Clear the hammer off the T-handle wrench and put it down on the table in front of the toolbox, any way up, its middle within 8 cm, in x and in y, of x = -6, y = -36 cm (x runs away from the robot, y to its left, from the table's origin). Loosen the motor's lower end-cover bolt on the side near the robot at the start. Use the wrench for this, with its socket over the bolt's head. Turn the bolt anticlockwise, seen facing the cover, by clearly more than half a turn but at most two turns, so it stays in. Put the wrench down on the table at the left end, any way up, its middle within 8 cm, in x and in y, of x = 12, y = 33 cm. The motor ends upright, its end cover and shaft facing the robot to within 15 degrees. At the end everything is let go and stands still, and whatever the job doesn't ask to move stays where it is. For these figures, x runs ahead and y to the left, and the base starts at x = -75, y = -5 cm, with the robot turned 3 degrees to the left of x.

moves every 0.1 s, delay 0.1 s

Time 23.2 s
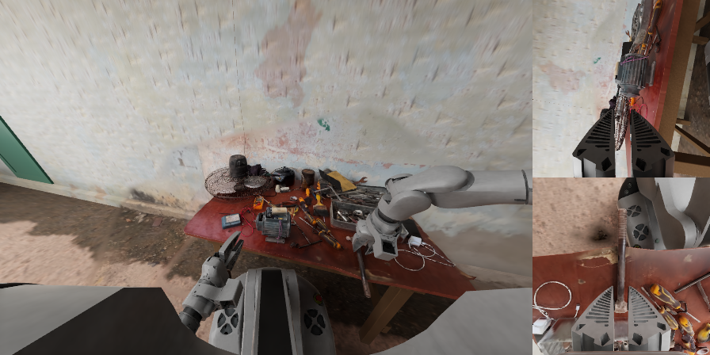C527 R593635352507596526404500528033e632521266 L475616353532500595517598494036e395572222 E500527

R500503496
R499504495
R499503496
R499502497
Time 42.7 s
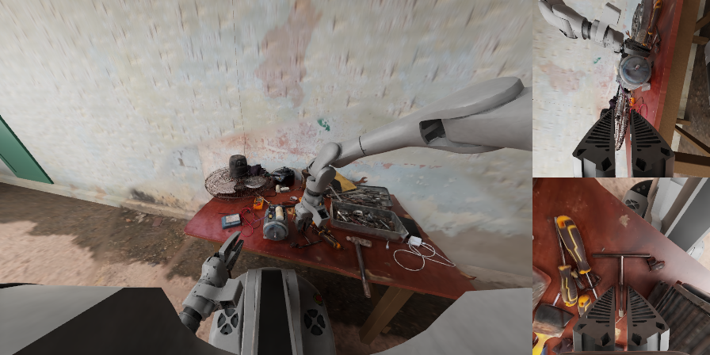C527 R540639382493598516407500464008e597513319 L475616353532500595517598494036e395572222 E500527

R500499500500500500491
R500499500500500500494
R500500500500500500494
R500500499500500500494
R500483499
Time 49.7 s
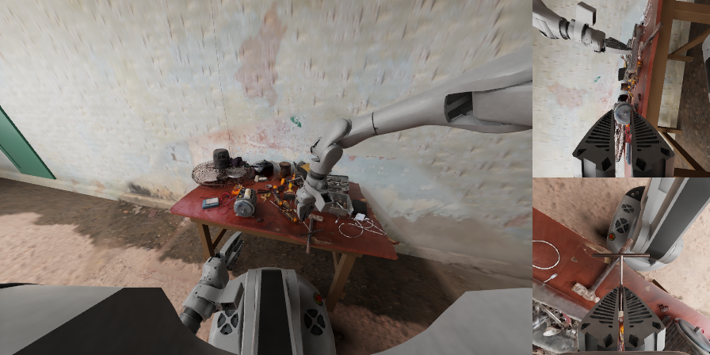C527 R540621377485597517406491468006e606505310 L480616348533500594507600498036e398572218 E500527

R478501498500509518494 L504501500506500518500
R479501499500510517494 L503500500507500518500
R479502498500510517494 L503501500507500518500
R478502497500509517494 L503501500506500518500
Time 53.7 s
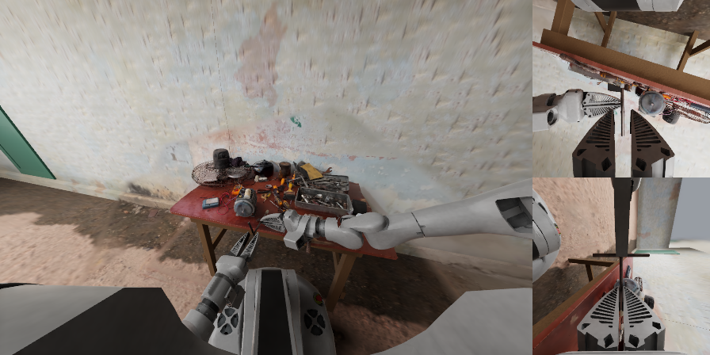C527 R496616374420533550467406510006e626542286 L490617353537501593412533535036e402579226 E500527

L503501506
L503502506
L503502507
L503501507
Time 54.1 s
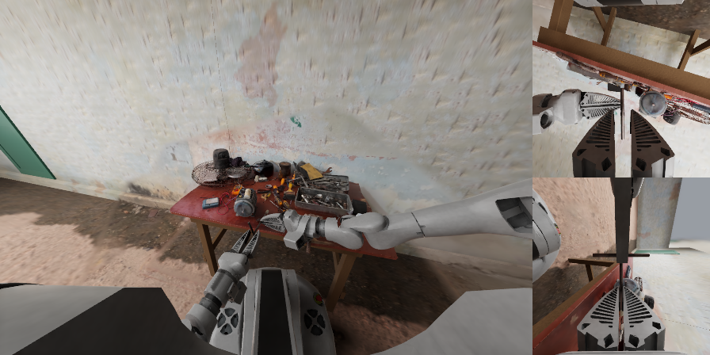C527 R496616374420533551467406510006e626542286 L491617356537501593412533534036e403580227 E500527

L503501507
L502501504
L501502501
L501502500
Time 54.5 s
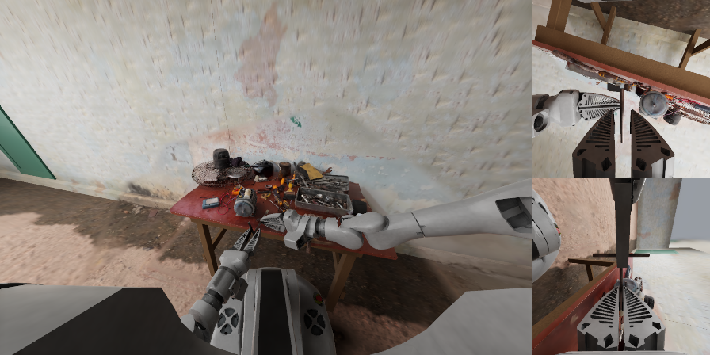C527 R496616374420533551467406510006e626542286 L492617358537501593412533534036e404581228 E500527

hold
hold
hold
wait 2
L500500500500500500464
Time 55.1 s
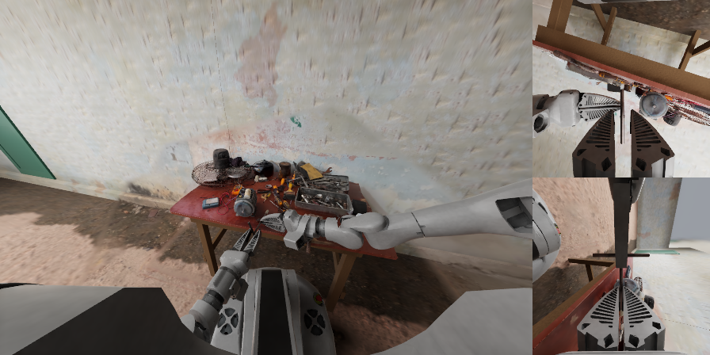C527 R496616374420533551467406510006e626542286 L492618358537501593412534534036e404581228 E500527

L500500500500500500464
L500500500500500500485
L500500500500500500493
L500500500500500500493
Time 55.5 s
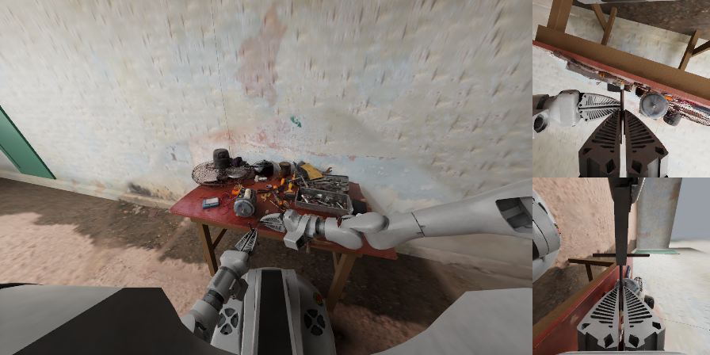C527 R496616374420533551467406510006e626542286 L492618358537501593412534534008e404581229 E500527

L500500500500500500493
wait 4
R500500500500500500530
R500500500500500500530
R500500500500500500523
R500500500500500500505
hold
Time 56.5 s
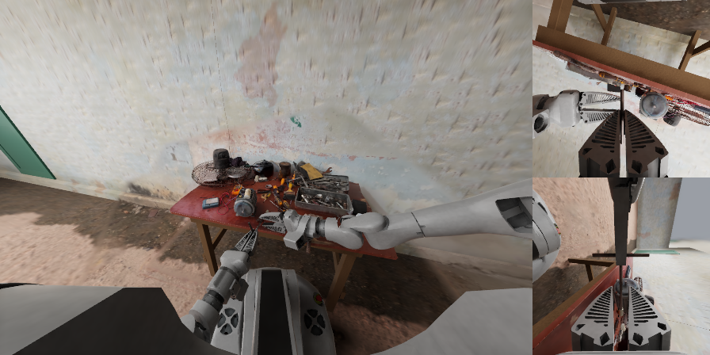C527 R496616374420533551467406510034e626542286 L492618358537501593412534534008e404581228 E500527

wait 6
L487505496500496501493
L473510491501492502493
L472512489501492503493
L472513490500492503493
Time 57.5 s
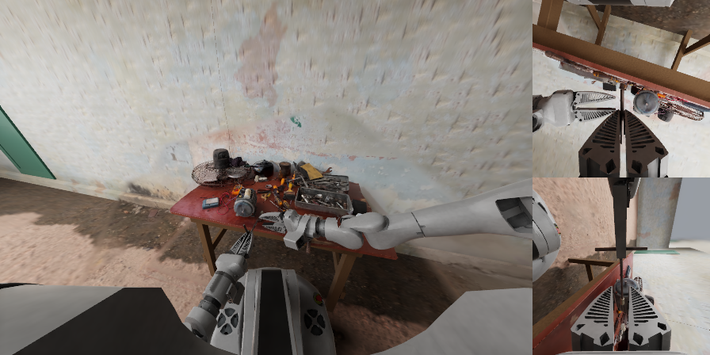C527 R496616374420533551467406510034e626542286 L486620356531501595410532529008e405581226 E500527

L468513491500490503493
L472512492500492502493
R494504503501497501506 L472512496500493501493
R488507505501495503506 L468512501500492502493
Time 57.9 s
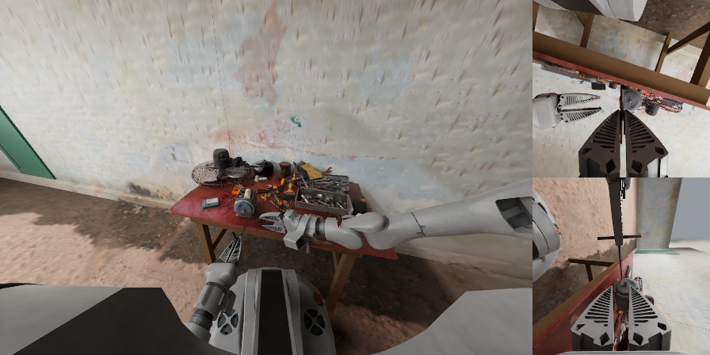C527 R496616375420532550468406508036e625543287 L473625353518501598406530517008e406581221 E500527

R485509502500495503500 L471511502500493502493
R484510501499495503506 L478508505500495501493
R485510501499495503505 L482507508500496500493
R487509500500495502500 L484505510500496500493
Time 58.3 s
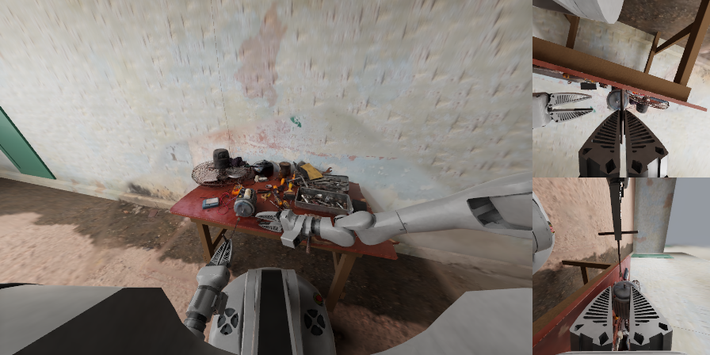C527 R491618377416528546471404506040e621545292 L464629355511502599405528510008e408582221 E500527

R490507499500496502500 L488503508501497500493
R490506499500496502506 L493501507
R491506499499496502506 L497500507
R491505499499497501500 L500499506
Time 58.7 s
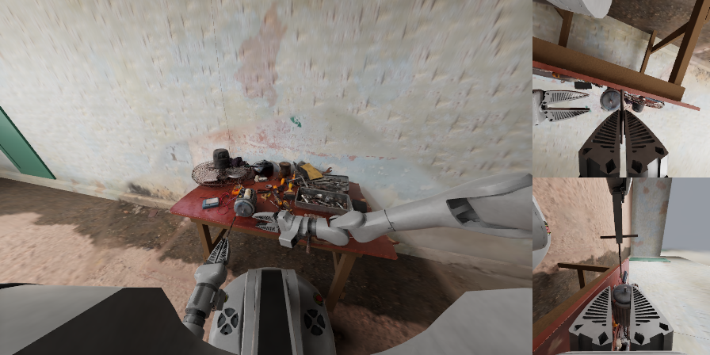C527 R487621378413525542474404503045e617548296 L460630358508501600404529508008e409584222 E500527

R492505499499497501500 L500500505
R493504499500497502500 L500501504
R493504499 L500501504
R493505498499498501500 L500501504
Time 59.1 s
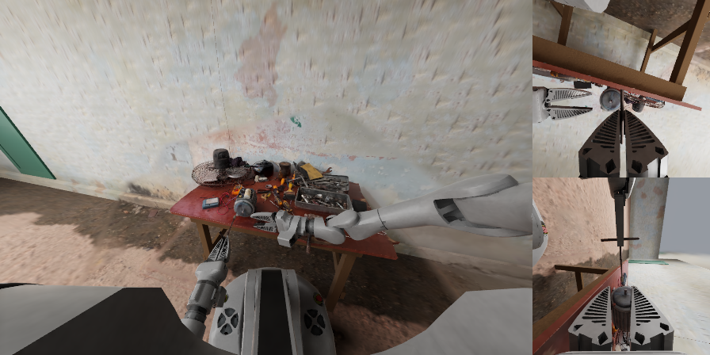C527 R485622379411523540475403502045e614550298 L460630359508501600404528507008e409584223 E500527

R495503497 L500501503
R498502497
R499501497
R499500498
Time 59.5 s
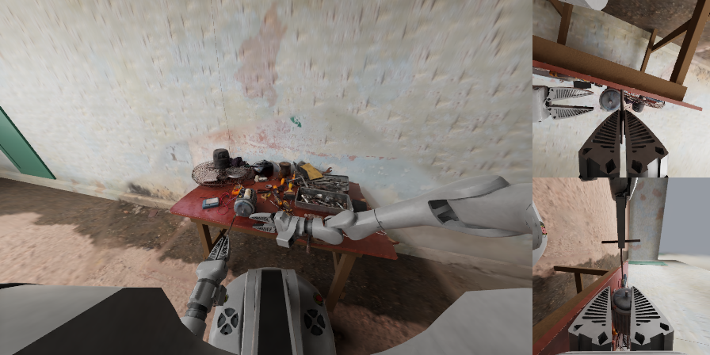C527 R484623379411523539476403502045e613551299 L460630360508501600404528507008e409584223 E500527

R499500498
R499500498
hold
hold
hold
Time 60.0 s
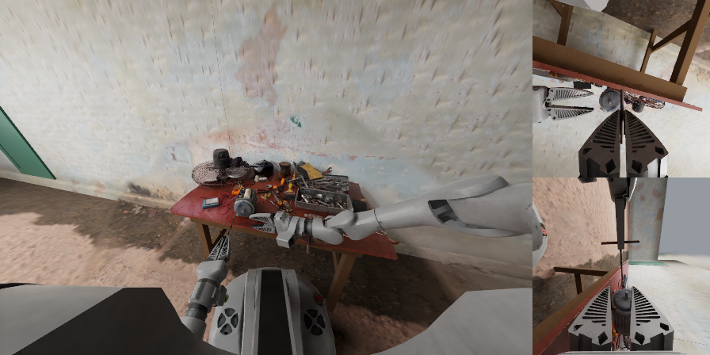C527 R484623379411523538476403503045e613549299 L460630360508501600404528507008e409584223 E500527

hold
R501489503500500492517 L500499501
R502478506501500483517 L499498502
R505466512503501481524 L499498503
R506464514503501481517 L500498503
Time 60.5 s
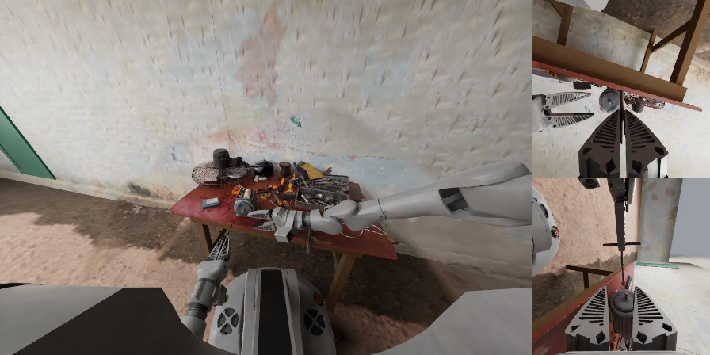C527 R484618379416540537458409504067e615541300 L460630361508501600404529507008e409584224 E500527

R505466513502501480524 L500498503
R504465513502501480518 L500499503
R499467515503501481520 L500499503
R497471517504501481512 L500499503
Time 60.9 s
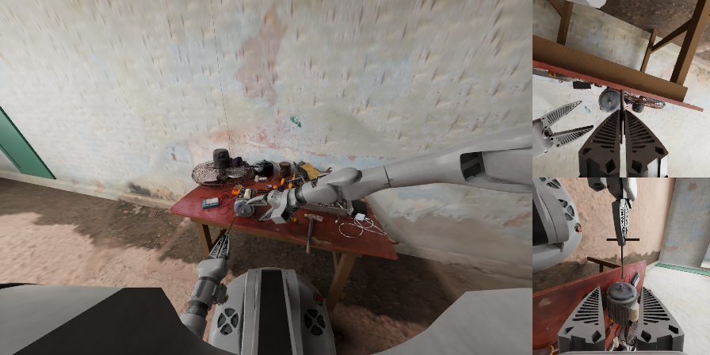C527 R486608383432562538434425504094e613526305 L460629362508501600404529507008e409584224 E500527

R492480520504501480509 L500500502
R488485523505501480500e461478528
R486490525505502481500e454482528
R487495523504502481500
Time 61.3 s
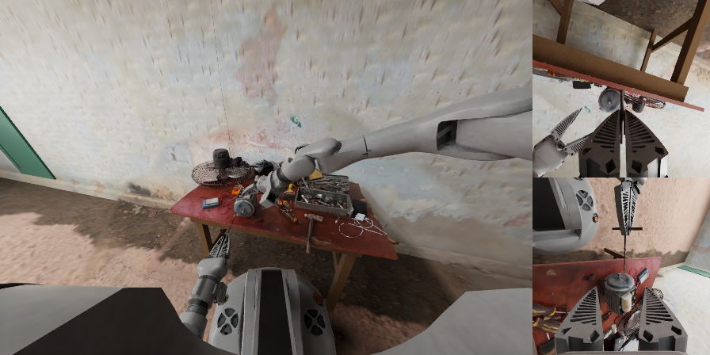C527 R483604391452577543416446503101e599516315 L460629362508501600404529507008e409585225 E500527

R485493524504502480500
R483492525505502480500
R482493523504501480500
R483494521504501481500
